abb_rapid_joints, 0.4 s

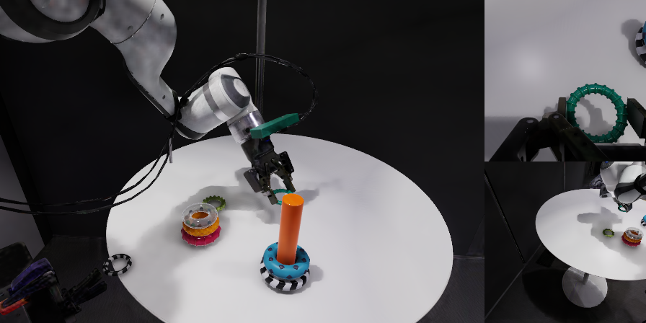R joints 10 53 -8 -82 -41 124 -57, 707 -86 78, 2 -65 -76, -100 0 -3, 64. Camera 178 -487 542, 61 63 -49, 72 -69 0
MoveAbsJ [10.4,52.7,-7.8,-82.1,-41.1,124.1,-57.2], vmax, fine, tool0;
g_MoveTo 64.0;

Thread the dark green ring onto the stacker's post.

MoveAbsJ [7.8,28.5,-9.0,-102.4,-41.7,122.5,-64.8], vmax, fine, tool0;
g_MoveTo 23.4;
